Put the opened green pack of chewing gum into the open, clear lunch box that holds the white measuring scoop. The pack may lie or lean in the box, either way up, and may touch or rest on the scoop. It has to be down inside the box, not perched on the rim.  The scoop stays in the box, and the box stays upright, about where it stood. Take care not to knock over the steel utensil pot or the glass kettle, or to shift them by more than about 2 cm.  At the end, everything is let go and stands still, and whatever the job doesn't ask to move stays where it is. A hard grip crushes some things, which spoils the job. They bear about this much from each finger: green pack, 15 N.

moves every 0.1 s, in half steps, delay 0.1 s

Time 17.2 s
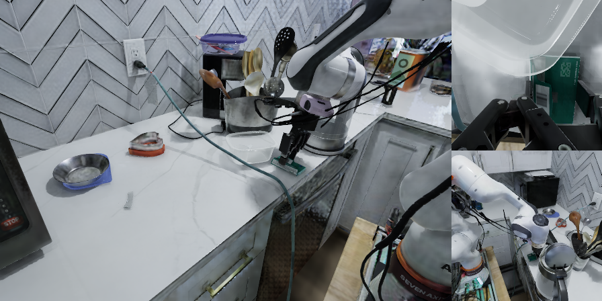C531 R551610418475596488566526570050e601482332

R496512503504500506500
R500510500
R501510498
R504510497
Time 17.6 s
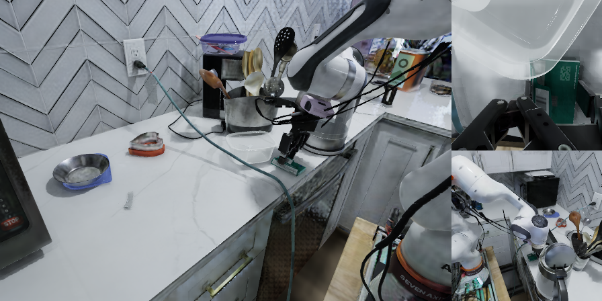C531 R551610419472596489565527571050e601482332

R505510496
R503510495
R501520494504498493500
R501522494507498490500
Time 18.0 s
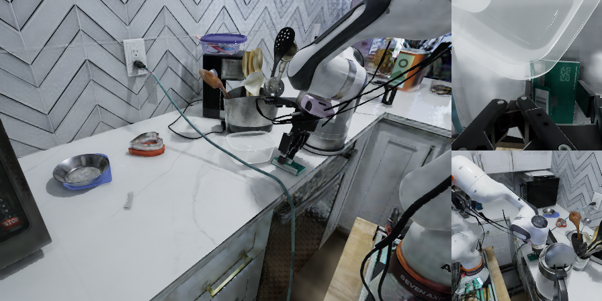C531 R550610419472596490565526571050e601482332

R504518493512500486500
R505518491514500482500
R505518489517500480500
R508520484515500479500
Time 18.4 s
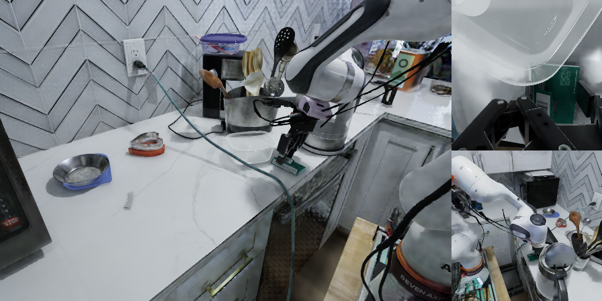C531 R550611420476597496566519573050e600482330

R512518486514502478500
R512516486513502480500
R514514487513502480500
R514514487513502480500
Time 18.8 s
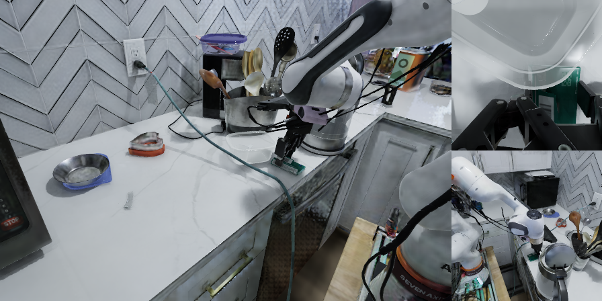C531 R549611420482598504566509574050e600483327

R514514487509502482500
R515512488505502487500
R515512488501504489500
R515512488500504491500
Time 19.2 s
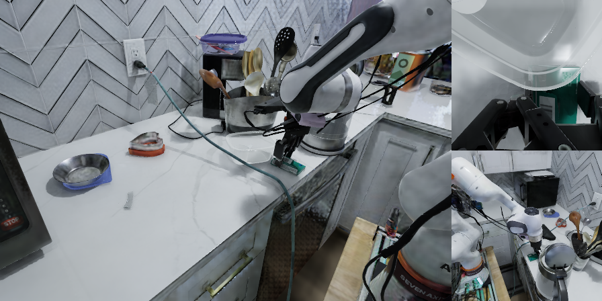C531 R549611420486599508567503575050e599483325

R500500500500500500500
hold
hold
hold
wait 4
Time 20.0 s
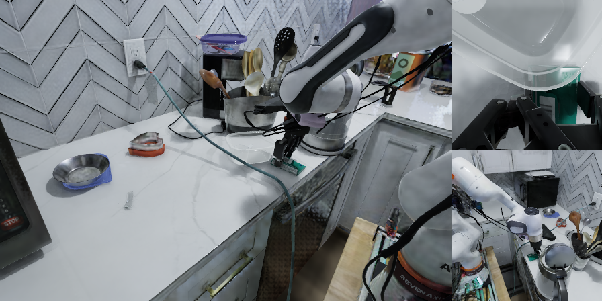C531 R549611420486599508567503574050e599483325

hold
hold
hold
hold
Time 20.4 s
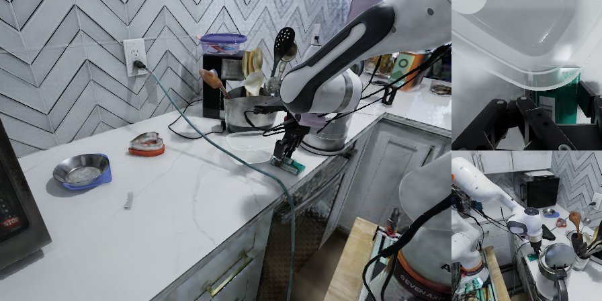C531 R549611420486599508567504574050e599483325

R505492494
R513484488
R523468480
R534452473
R533426470
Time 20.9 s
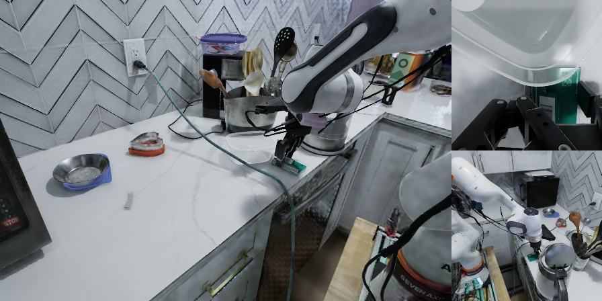C531 R551610419486599507567504575050e600483322

R529404470
R517392475e515528387
R509390482e509528399
R503406490
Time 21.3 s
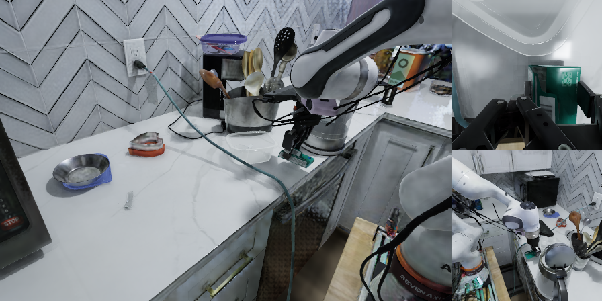C531 R553599416485599508566504575050e603485312

R500424496
R502452496
R504470497
R504482497
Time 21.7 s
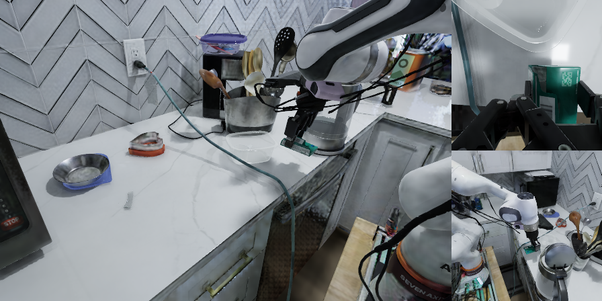C531 R553591416485598509566503575050e605487306

R504484497
R504484497
R503484499
R503486499
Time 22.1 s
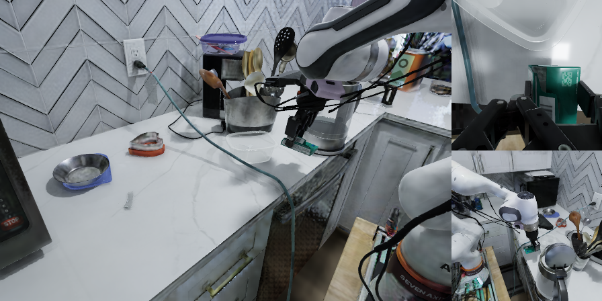C531 R553591416485599508566504575050e604487305

R502488501
R501494498
hold
hold
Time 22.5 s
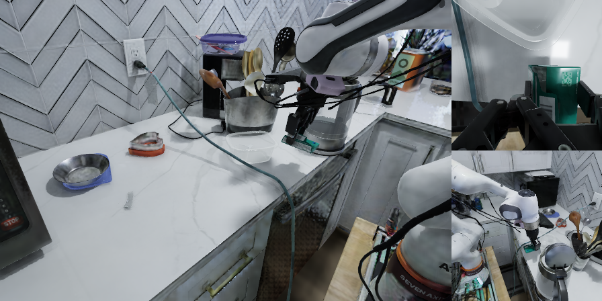C531 R553589416486599508566503575050e603488304

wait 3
R492498503501494503500
R484496505502486505500
R461488511504464511500
R436480519505444516500
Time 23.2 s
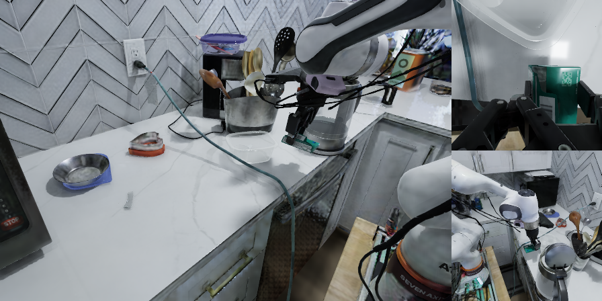C531 R553589416486599508562502578050e604487305

R415480526506430523500
R407484533504424527500
R404494539504422527500
R402502542504422527500
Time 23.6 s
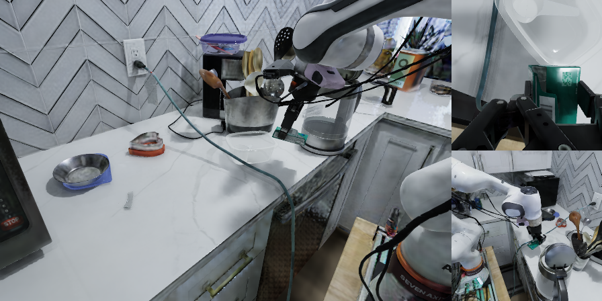C531 R542584418474597504530504595050e606485311

R401510544504422527500
R400516546504422527500
R411520542504432522500
R422522539503440520500
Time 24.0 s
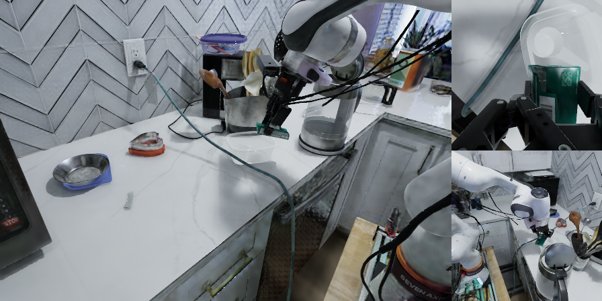C531 R530584422464593495491502600050e605483324

R440520530502460514500
R455516522499476511500
R470510514499486506500
R479506510497492505500
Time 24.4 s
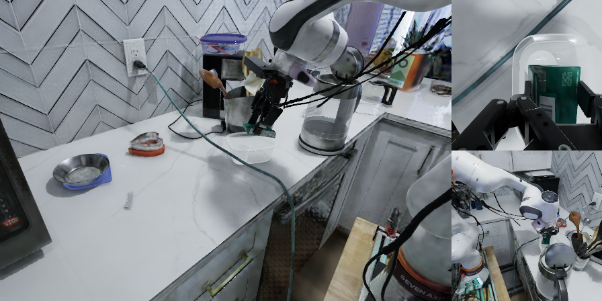C531 R523586425461592490475500597050e602482332

R486504506498496504500
R491506504
R492506503
R494508504
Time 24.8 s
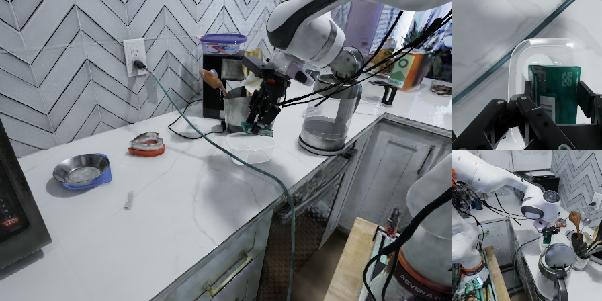C531 R522586425461591490474500597050e602482334

R494508504
R494506504
R496504503
hold
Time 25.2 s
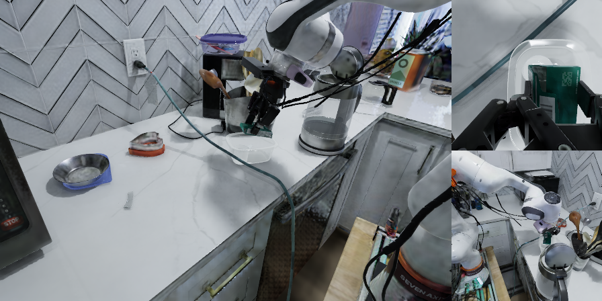C531 R522587426460591488473501596050e602482335

hold
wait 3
R501516498
R503532499
R504552497500502500500
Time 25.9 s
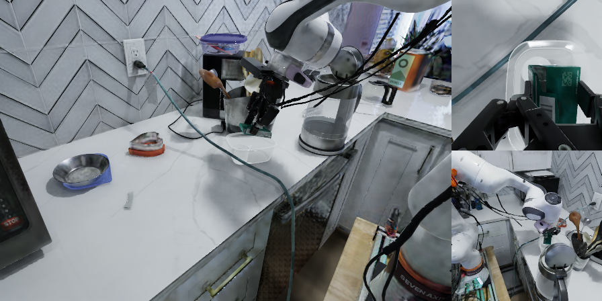C531 R521587426460591488473501596050e601482337

R504568500
R506564501
R506554501
R504534500
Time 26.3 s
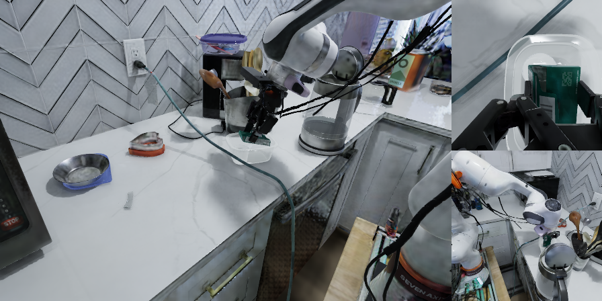C531 R522595426459590487473502596050e600483339

R504518500
R504510500
R504506500
R504506500
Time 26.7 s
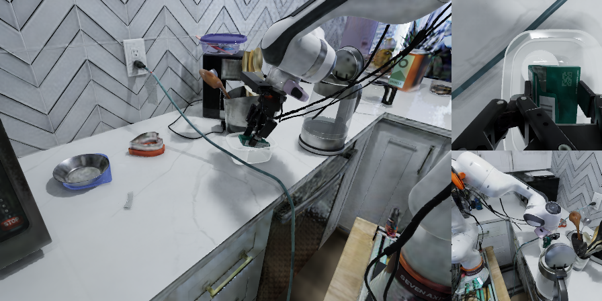C531 R521597426459590486473502596050e599483341

R504506497
R504506497
R505504496
R503500495
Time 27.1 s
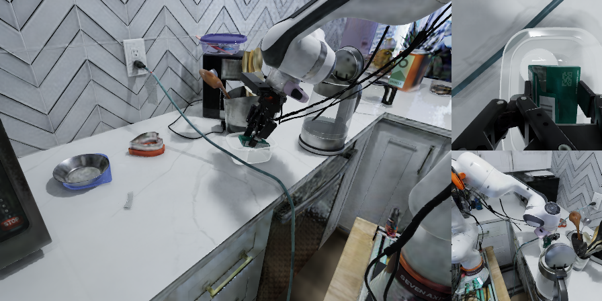C531 R522598426460591488474501596050e599483341

R502498496
R499496497
R499496497
hold
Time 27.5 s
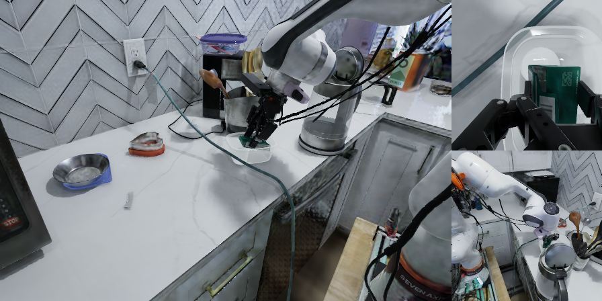C531 R522598426460591488474501596050e599483340

hold
hold
hold
hold
R501500503500502500508
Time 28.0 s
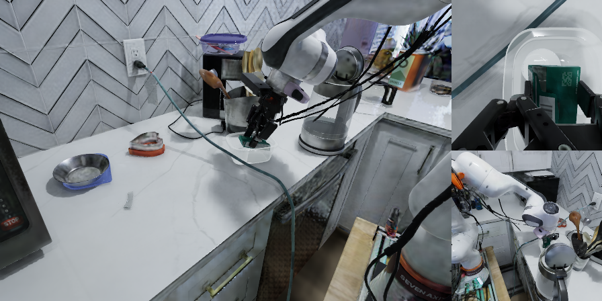C531 R522598425460591489474500596050e599483340

R501500503500502500508
R502500501500502500507
hold
hold
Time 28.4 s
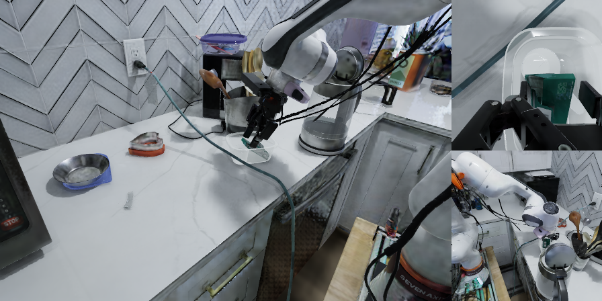C531 R522598426459591489474500597059e599483340

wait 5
R500488500
R502476501
R502442501
R504410500
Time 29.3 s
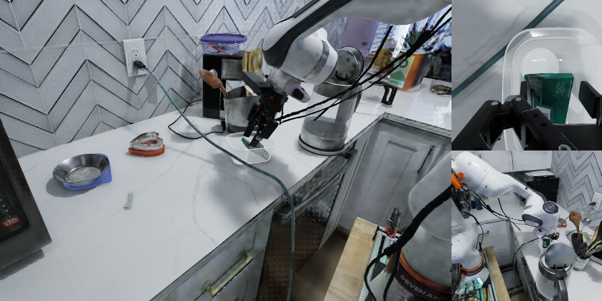C531 R522595426459591490475499597059e600483338

R507386499498498499529
R512372499497496496529
R513396500498496495526
R513424502496498494517
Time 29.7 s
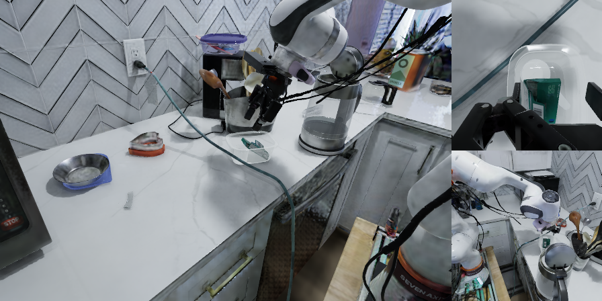C531 R522579426457590491475498597081e603482332

R513460502496498494507
R512486504496498494500
R512498506495496493500
R512502506495496493500
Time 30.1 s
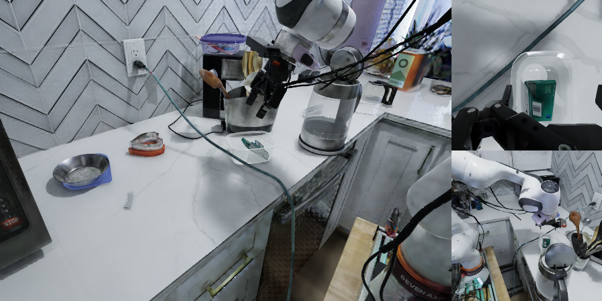C531 R522574425456590491475497597088e605482328

R510500507495496493500
R510500507496498494500
R506500510496498494500
R503500508
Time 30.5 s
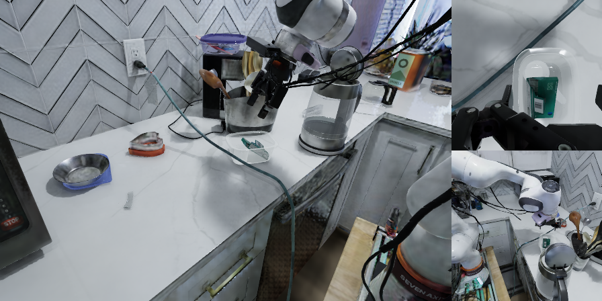C531 R523573425459591490475499597088e605482329

R499502506
R496502503
hold
hold
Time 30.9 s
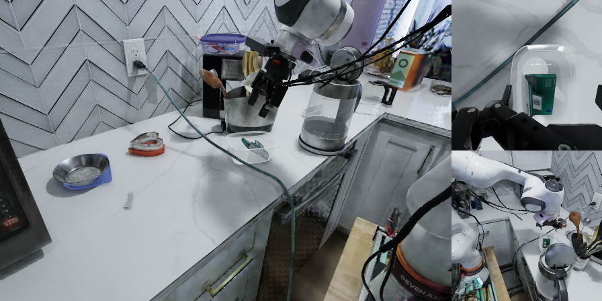C531 R523574426460591489474501597088e604482331

R497498496
R499498497
hold
hold
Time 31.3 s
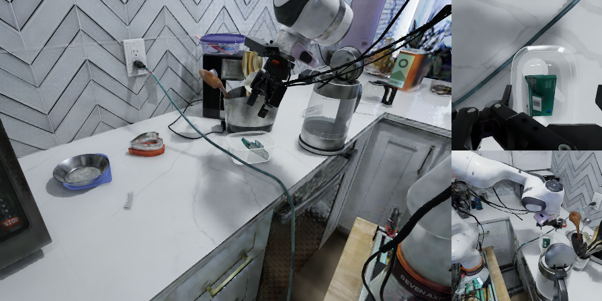C531 R523574426460591488474501597088e604482331

hold
hold
hold
hold
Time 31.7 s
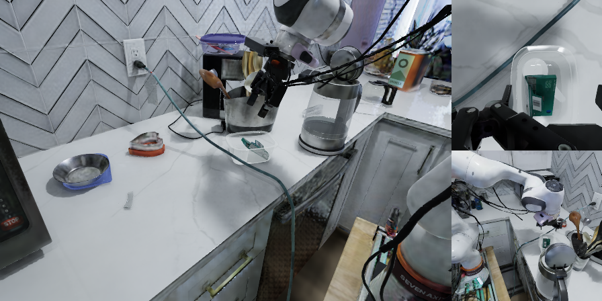C531 R523574426460591488474501597088e604482331

hold
hold
hold
hold
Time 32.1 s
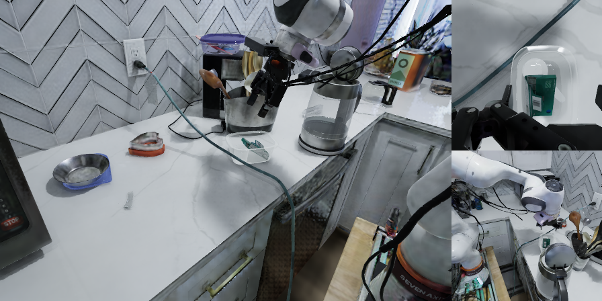C531 R523574426460591489474501597088e604482331

hold
hold
hold
hold
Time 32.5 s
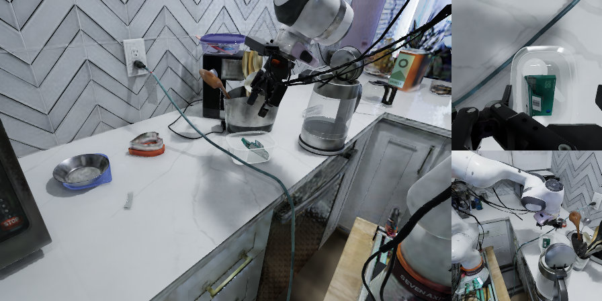C531 R523573426460591489474500597088e604482331

done
